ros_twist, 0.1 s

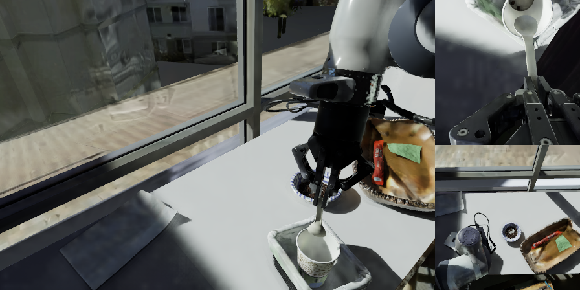R 417 161 275, -4 37 -93, -100 -7 1, 10. Camera 333 551 649, 51 -65 -56, -81 -58 -6

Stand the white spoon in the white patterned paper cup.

twist: {linear: {x: 0.002, y: -0.003, z: -0.141}, angular: {x: -0.02, y: -0.01, z: 0.01}}
gripper: {position: 0.000}
